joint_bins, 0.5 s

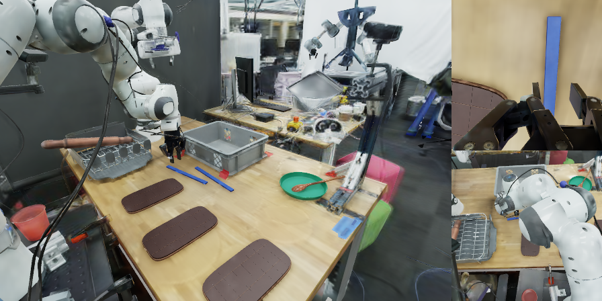R joints 32 47 3 -97 -2 143 108, 546 382 71, -2 1 -100, 96 28 -2, 39. Camera 219 -526 546, 51 75 -43, 81 -58 -5

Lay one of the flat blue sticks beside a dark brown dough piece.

128 128 128 128 128 128 128 114
